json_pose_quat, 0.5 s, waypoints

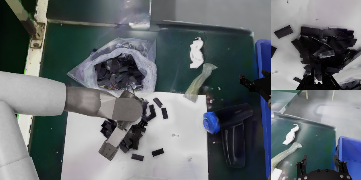R 466 -341 107, 78 21 -59, 25 -97 -2, 70. L 309 44 34, 11 -6 -99, 52 86 0, 16. Camera 104 36 1051, 30 1 -96, 4 -100 0
{"right": {"position": [0.466, -0.341, 0.107], "rotation": [0.066, -0.885, -0.108, -0.449], "gripper": 0.070}, "left": {"position": [0.309, 0.044, 0.034], "rotation": [0.061, 0.269, 0.961, -0.015], "gripper": 0.016}}

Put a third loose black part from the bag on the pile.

{"left": {"position": [0.307, 0.043, 0.028], "rotation": [0.061, 0.270, 0.961, -0.016], "gripper": 0.028}}
